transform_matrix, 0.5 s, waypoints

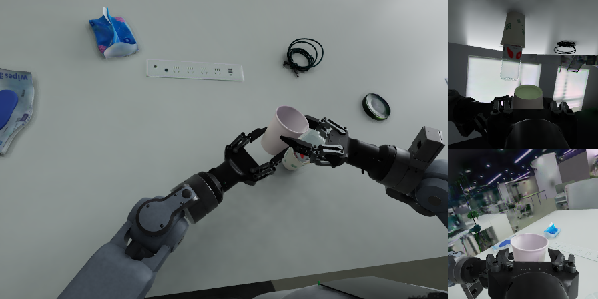R 389 -51 239, 50 84 -22, 77 -54 -32, 77. L 384 -45 197, 54 -84 5, 84 54 -11, 57. Camera 152 205 696, 37 -24 -90, -9 -97 22
right matrix: 0.391 0.774 0.499 0.389 0.008 -0.545 0.839 -0.051 0.920 -0.324 -0.219 0.239; gripper: 0.077
left matrix: -0.072 0.836 0.543 0.384 -0.101 0.536 -0.838 -0.045 -0.992 -0.115 0.046 0.197; gripper: 0.057

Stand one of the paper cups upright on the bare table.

right matrix: 0.380 0.776 0.504 0.393 0.002 -0.545 0.838 -0.047 0.925 -0.318 -0.209 0.239; gripper: 0.067
left matrix: -0.071 0.837 0.542 0.383 -0.100 0.535 -0.839 -0.045 -0.992 -0.114 0.045 0.196; gripper: 0.055
